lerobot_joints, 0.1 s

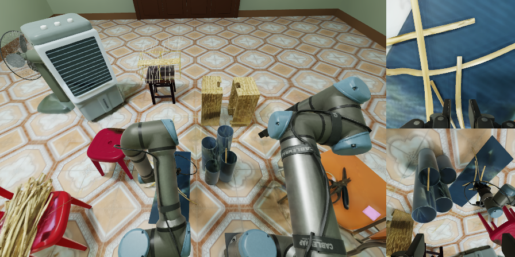R joints -98 -67 -104 -84 115 -219, 370 -290 766, 26 38 -89, -60 78 16, 87. L joints -81 -148 -120 -3 90 -19, 481 167 88, 0 0 -100, 47 -88 0, 24. Camera -79 -6 1315, 65 2 -76, 1 -100 -2
{"right_j1.pos": -97.6, "right_j2.pos": -66.7, "right_j3.pos": -104.2, "right_j4.pos": -84.0, "right_j5.pos": 114.5, "right_j6.pos": -218.9, "right_grip.pos": 99, "left_j1.pos": -80.7, "left_j2.pos": -147.6, "left_j3.pos": -120.5, "left_j4.pos": -3.4, "left_j5.pos": 90.5, "left_j6.pos": -18.7, "left_grip.pos": 27}

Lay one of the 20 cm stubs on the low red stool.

{"right_j1.pos": -97.6, "right_j2.pos": -66.7, "right_j3.pos": -104.2, "right_j4.pos": -84.0, "right_j5.pos": 114.5, "right_j6.pos": -218.9, "right_grip.pos": 100, "left_j1.pos": -80.8, "left_j2.pos": -152.5, "left_j3.pos": -118.4, "left_j4.pos": -0.5, "left_j5.pos": 90.5, "left_j6.pos": -18.8, "left_grip.pos": 39}
